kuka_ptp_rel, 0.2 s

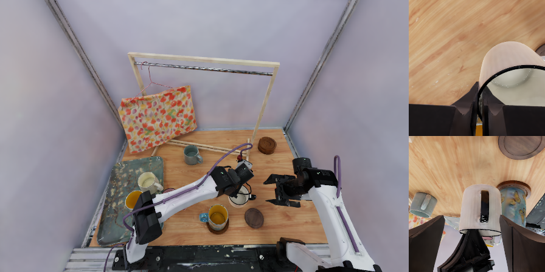R joints -8 66 64 -76 -14 87, 212 -259 193, 22 22 -95, -97 8 -21, 69. L joints -64 118 110 -54 -16 -21, 242 -105 162, 45 -28 -85, -60 -80 -6, 6. Camera -55 1 873, 66 1 -75, -1 -100 -3

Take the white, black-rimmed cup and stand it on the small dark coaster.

R: PTP_REL {A1 -0.04, A2 0.05, A3 0.00, A4 0.09, A5 -0.02, A6 -0.04}
R: GRIP(69.7)
L: PTP_REL {A1 0.02, A2 0.10, A3 0.13, A4 -0.26, A5 0.00, A6 -0.22}
L: GRIP(0.0)
